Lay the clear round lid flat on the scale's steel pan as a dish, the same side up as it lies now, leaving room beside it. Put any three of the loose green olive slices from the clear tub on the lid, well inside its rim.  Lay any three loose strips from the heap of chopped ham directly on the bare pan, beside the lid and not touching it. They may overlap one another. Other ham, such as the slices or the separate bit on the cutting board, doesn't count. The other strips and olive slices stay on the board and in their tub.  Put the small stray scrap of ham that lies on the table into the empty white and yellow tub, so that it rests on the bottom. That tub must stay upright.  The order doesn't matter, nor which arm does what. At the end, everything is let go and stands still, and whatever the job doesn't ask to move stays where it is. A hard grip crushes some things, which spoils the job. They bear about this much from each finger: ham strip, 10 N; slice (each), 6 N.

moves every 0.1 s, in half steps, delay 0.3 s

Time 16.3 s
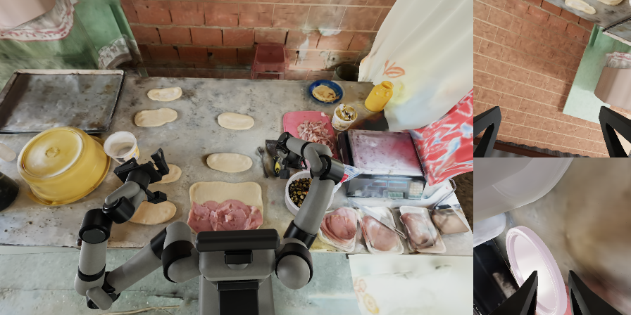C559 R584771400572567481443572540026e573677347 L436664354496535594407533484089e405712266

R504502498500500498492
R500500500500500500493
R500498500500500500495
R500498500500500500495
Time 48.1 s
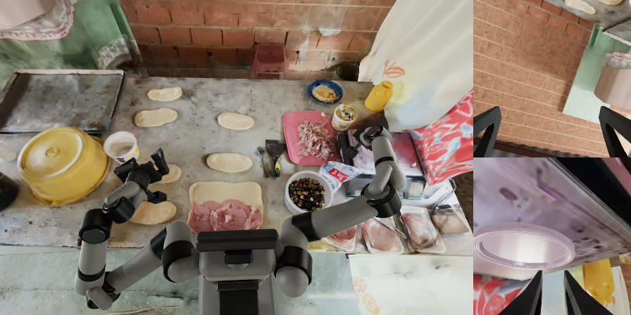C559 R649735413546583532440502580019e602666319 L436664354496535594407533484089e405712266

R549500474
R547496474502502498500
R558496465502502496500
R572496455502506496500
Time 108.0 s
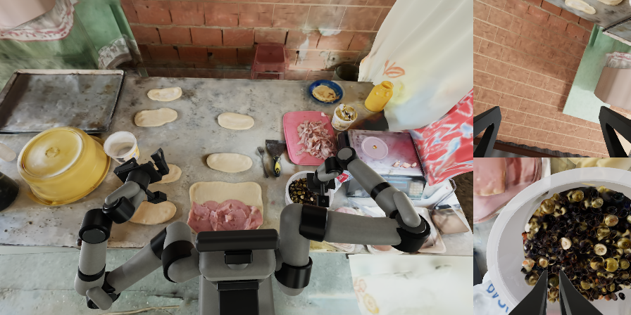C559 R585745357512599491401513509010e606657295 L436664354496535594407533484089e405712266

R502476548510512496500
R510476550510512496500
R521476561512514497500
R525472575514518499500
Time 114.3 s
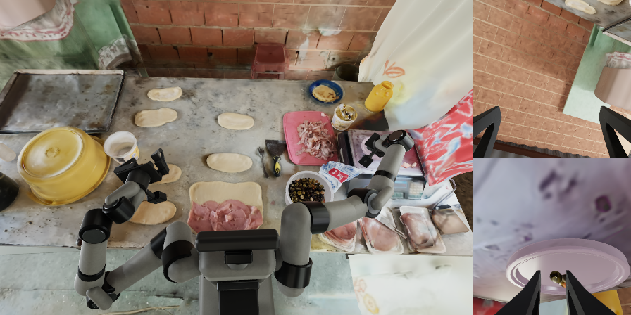C559 R658742406532590529432501573022e601687325 L436664354496535594407533484089e405712266

R429454517490482502500
R427474511486480501500
R456490502488488499500
R450484508492488502500
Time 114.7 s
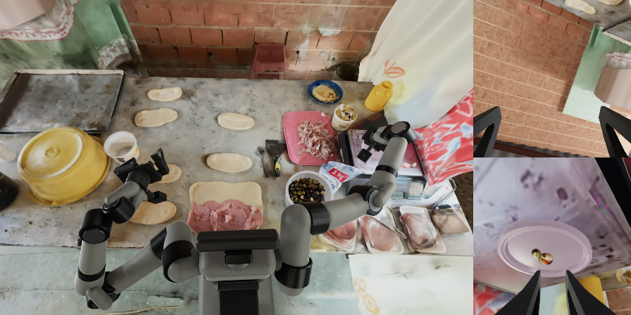C559 R649732408529592526427504568022e600683326 L436664354496535594407533484089e405712266

R436486501486484501500
R428484501484482501500e486464509
R454480506492488502500
R452482502494488502500
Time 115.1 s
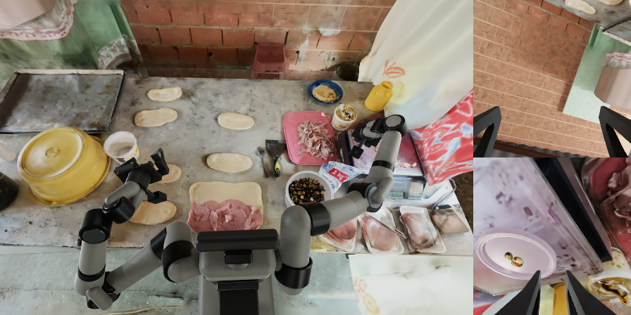C559 R639731409526594521421508561022e599681327 L436664354496535594407533484089e405712266

R438490493488484501500
R428492491486482501500
R454484502494488502500
R456488494494488502500
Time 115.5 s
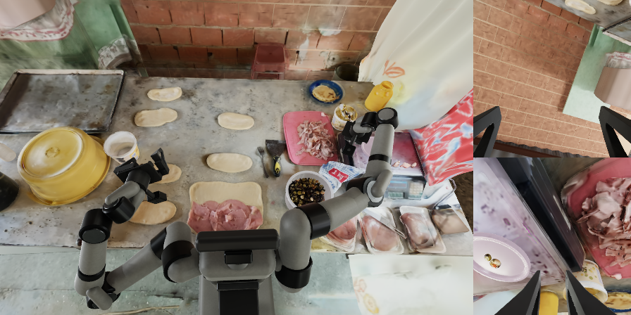C559 R626729409523596514414514550022e597674328 L436664354496535594407533484089e405712266

R441494481490484502500
R429496477486482501500
R458488490494490500500
R461490484496490500500
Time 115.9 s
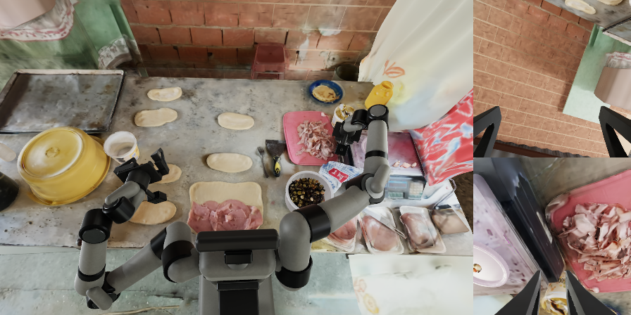C559 R614728407520598508410516540022e595670328 L436664354496535594407533484089e405712266

R445500470494486504500
R440504459490482504500
R465496476496490502500
R471498473498488502500
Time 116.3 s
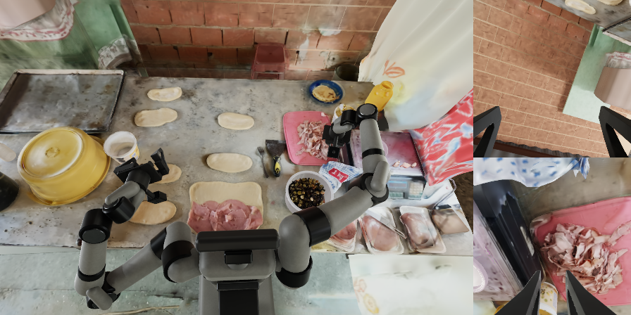C559 R603728402519598504406517529022e595667325 L436664354496535594407533484089e405712266

R460506456496484504500
R448512446494482508500
R469506467496490506500
R476506463498488506500
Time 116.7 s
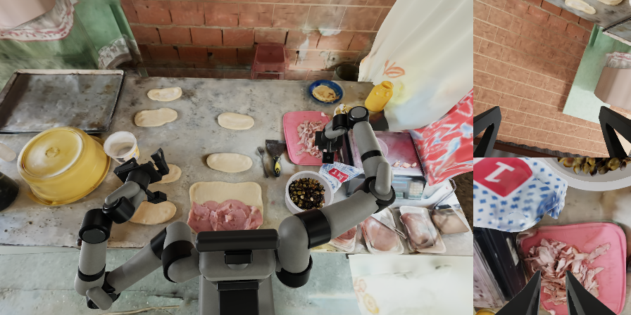C559 R595729395517598501403517518022e597664321 L436664354496535594407533484089e405712266

R468512449498482506500
R463518438498478508500
R484520457498488504500
R488518455500488504500
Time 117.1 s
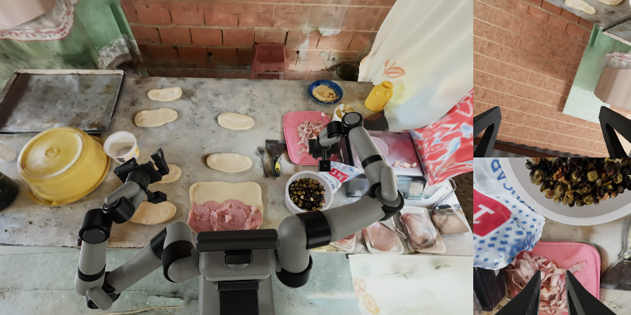C559 R587730387513599501401513507022e600662315 L436664354496535594407533484089e405712266

R480518449502482506500
R473524435500478510500
R479532437500478510500
R481534437502478508500
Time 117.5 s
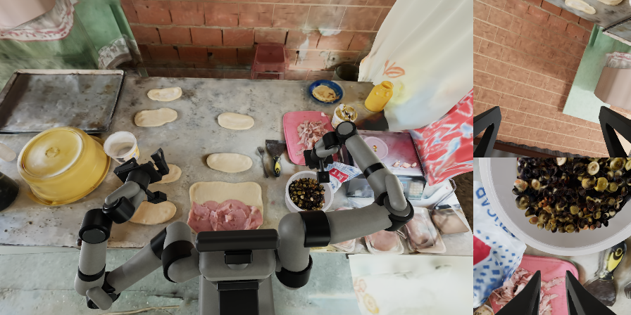C559 R581733377508600502401508494022e603661308 L436664354496535594407533484089e405712266

R485532443502480506500
R492520460500488504500
R497524476500494504500
R495530482502494502500
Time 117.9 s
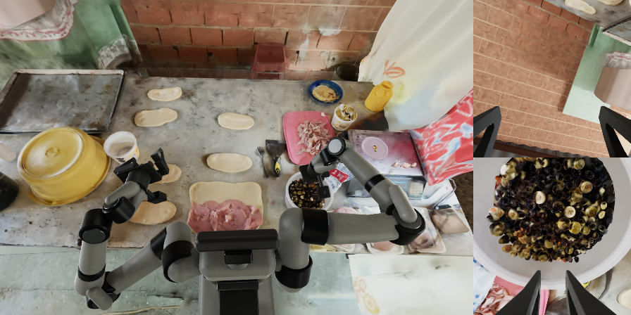C559 R576739365501600504403502477022e605658299 L436664354496535594407533484089e405712266

R491534478498494502500
R493526482498494502500
R497520488500496502500
R497516488500496502500
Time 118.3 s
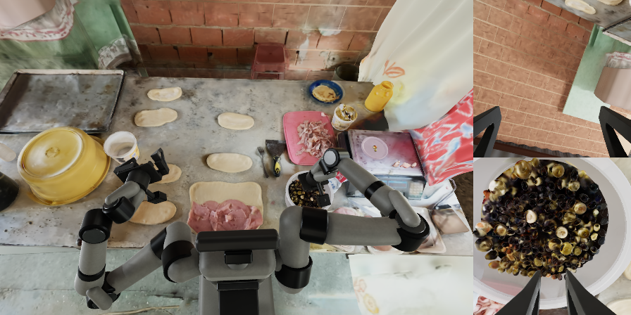C559 R575743361499600506404500472022e605657296 L436664354496535594407533484089e405712266

R496516490
R494514490500496502500
R495516488
R496514490
